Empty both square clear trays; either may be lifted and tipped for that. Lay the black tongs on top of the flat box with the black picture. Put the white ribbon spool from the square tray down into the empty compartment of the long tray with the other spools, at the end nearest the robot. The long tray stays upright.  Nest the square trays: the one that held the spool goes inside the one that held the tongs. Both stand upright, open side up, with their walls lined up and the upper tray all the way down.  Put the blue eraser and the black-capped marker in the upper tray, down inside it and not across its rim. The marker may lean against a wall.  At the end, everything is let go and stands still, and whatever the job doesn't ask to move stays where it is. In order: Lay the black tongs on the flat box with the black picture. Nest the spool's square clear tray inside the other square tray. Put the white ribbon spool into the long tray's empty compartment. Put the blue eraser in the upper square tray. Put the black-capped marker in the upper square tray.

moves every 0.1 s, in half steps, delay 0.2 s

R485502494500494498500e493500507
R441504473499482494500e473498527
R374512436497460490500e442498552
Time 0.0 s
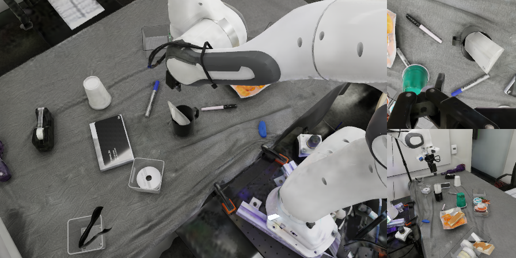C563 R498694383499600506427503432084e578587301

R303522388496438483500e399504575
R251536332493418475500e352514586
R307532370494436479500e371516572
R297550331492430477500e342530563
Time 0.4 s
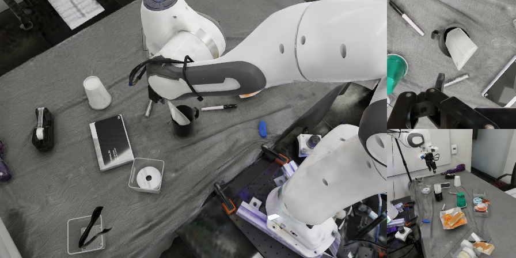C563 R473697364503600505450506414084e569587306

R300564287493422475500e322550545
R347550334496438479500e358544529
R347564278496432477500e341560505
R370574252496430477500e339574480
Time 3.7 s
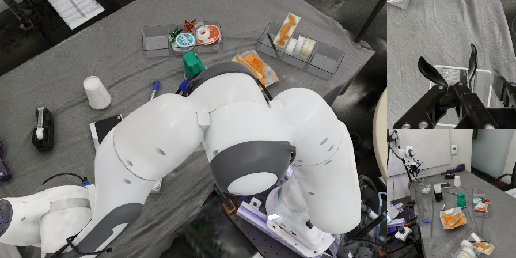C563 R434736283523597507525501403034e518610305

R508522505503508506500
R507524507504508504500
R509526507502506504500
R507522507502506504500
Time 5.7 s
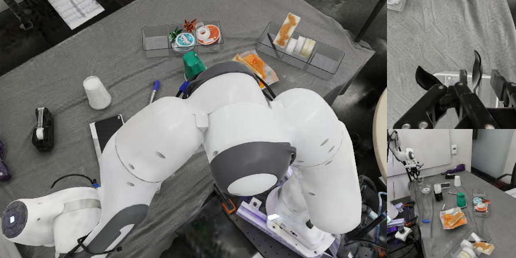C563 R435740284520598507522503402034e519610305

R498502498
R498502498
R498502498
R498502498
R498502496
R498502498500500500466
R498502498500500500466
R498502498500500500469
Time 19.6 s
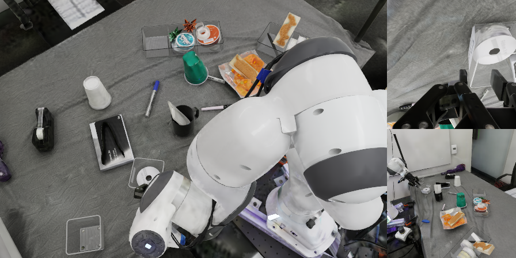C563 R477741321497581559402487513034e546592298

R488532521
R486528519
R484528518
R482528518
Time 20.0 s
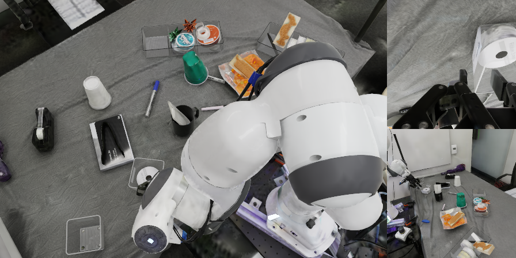C563 R477745323497581559402487513034e543594297

R482530518e462522476
R482526516e466520476
R483522512
R481516506
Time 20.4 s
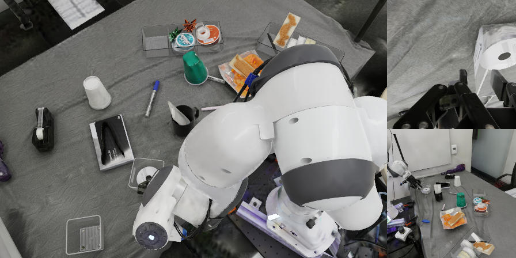C563 R477747325498582558402487514034e541595297

R481514504
R481512504
R483512504
R485512504
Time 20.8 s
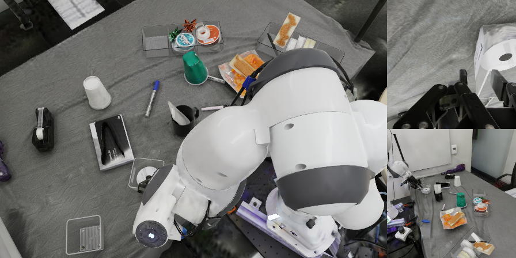C563 R477748326497581558402487514034e539596295

R490510503
R494506499
hold
hold
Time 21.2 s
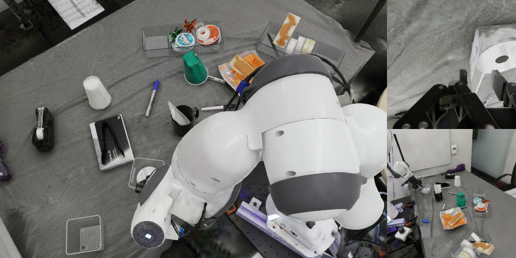C563 R475749326497581559402487513034e538597294

R504496498
R504496498
R504496498
R504496498
R504496498
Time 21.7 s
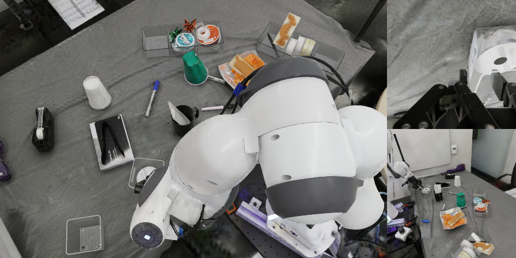C563 R475749326497581559402487513034e537597294

R504496498
R504496498
R504496498
R504496498498500500467
R504496498498500500467
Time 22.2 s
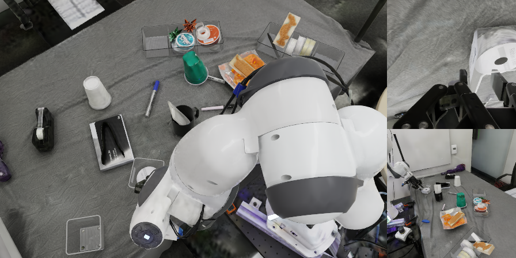C563 R475749326498581559402487514034e537597294

R504498500500500500469
R506498501500500500478
R506500501500500500487
hold
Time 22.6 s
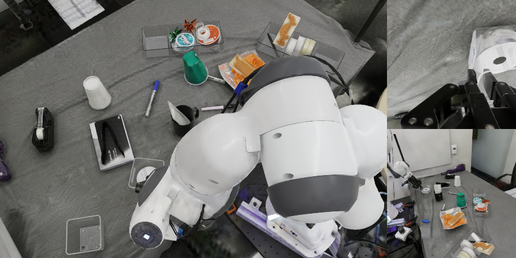C563 R475749326497581559402487514004e537597294

hold
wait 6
R497472494492496501497
R496444485484494500497
R493440473470492503497
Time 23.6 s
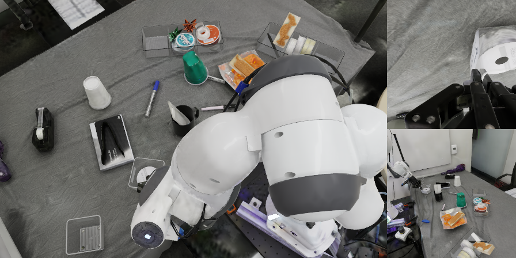C563 R475749326498581558402487514003e540596295

R494444461455488503497
R495456457447486502497
R499466456445484502497
R497474457447484502497
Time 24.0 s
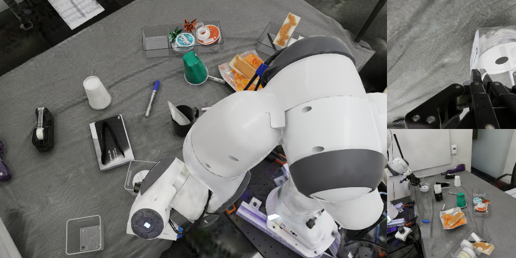C563 R473742321494590544402487513003e547592301

R494480459447484502497
R490484461448484500497
R488486464449482502497
R486488466449482502497
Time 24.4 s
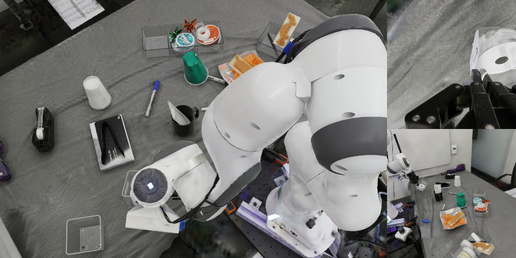C563 R473739313492599514401490510003e554589306

R484490464449482502497
R482494464447480502497
R478496461446480500497
R472498459444480500497
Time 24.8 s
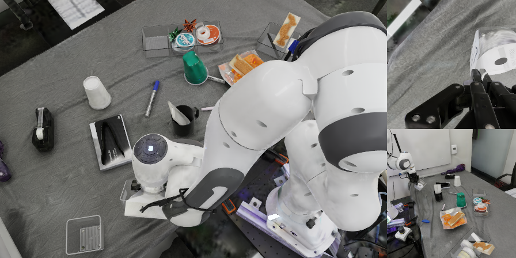C563 R473739310491599489401492507003e555589307

R460500461444480500497
R455508471448480498497
R454518475450482497497
R452528479450482495497
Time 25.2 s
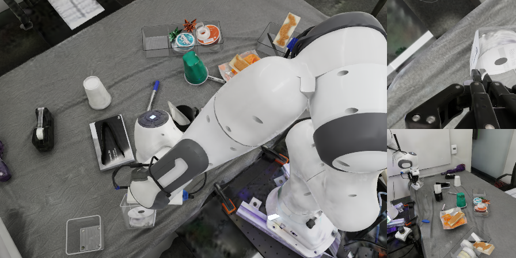C563 R472737304494592461400494501003e551591307

R452536481451484493497
R451540485451484493497
R451544487449486492497
R454546497449488492497
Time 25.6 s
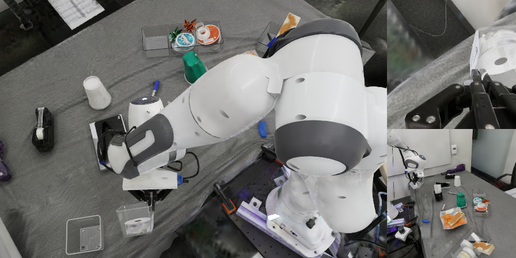C563 R470738301500581441400497496003e541595307

R457550509447492490497
R460550520447494490497
R463548524447496490497
R466542518458498493497
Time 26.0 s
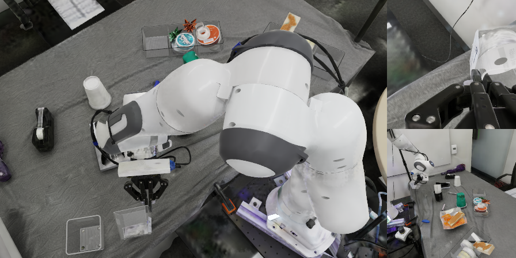C563 R468741302507561421400501493003e524606312

R466536514460498494497
R469526509462498496497
R469520507462498496497
R471518511462498496497
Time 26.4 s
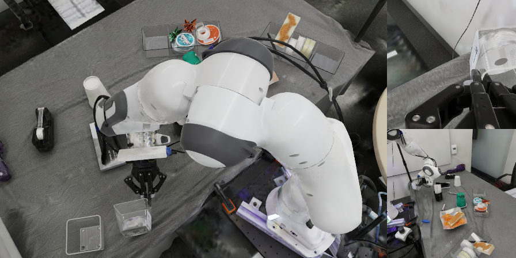C563 R466744306509546412400504492003e514617319

R472518513462500496497
R474518513460500496497
R477518510466500496497
R477518506476500499497
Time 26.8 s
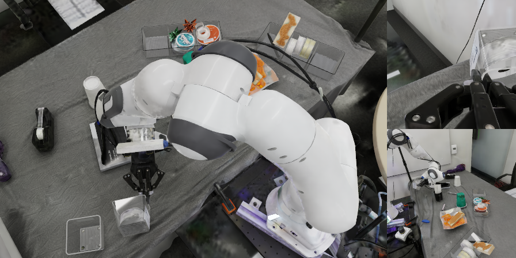C563 R465744308510531406401506491003e510625325

R478518500484500500497
R479512494490498501497
R481508490492498501497
R483506490492500501497
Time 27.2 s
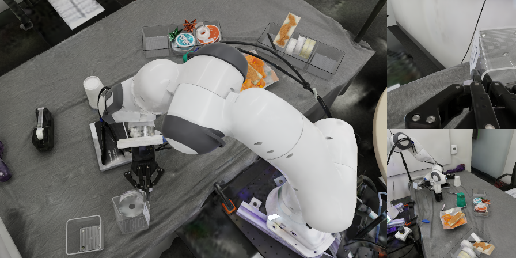C563 R465746310510526404401506491003e508630329

R485508492492500501497
R489510495492500501497
R492510497
R496508502
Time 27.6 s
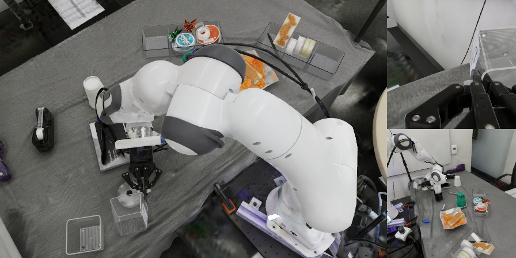C563 R463746308511524404401505490003e507631329

R498504502
hold
R500494500
R500494498
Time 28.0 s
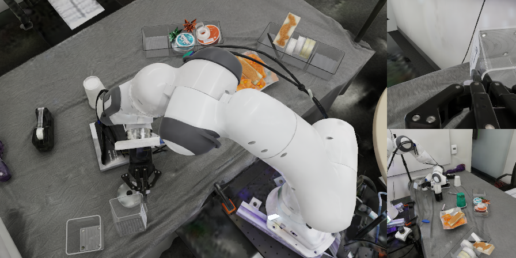C563 R463747309510522403401505490003e506634330

R502496498
R502496498
R502496498
R502496498
R502496498
R502496498
R506462481516500504497
R510428465529500507497
R515414451545500509497
R520410444555500510497
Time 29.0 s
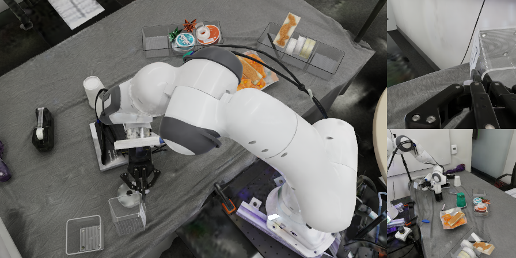C563 R462745308510525404401503491003e509629327

R520414450555496514497
R518420462552490520497
R510428481543484527497
R500436496539480530497
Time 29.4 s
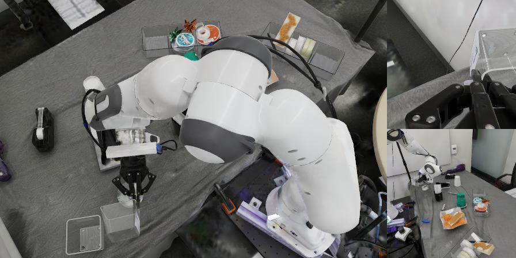C563 R460732300509548413401496487003e520611317

R491442507534478534497
R485446510532474536497
R481454510532472538497
R479460510532470538497
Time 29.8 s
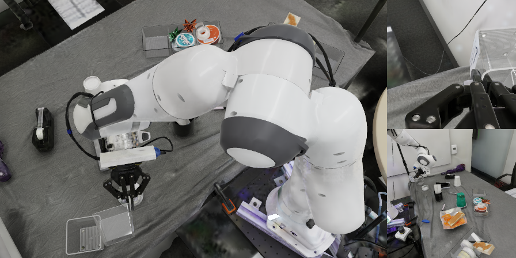C563 R457722298508563423405482475003e532600312

R477472508532470540497
R475480505532470540497
R475492505532468540497
R473498505532468540497
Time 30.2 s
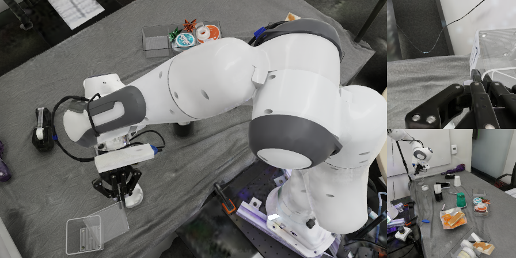C563 R452715298505574433414469459003e539595310

R473504505532468540497
R471506505532468540497
R471506505530468539497
R469504505530468541497
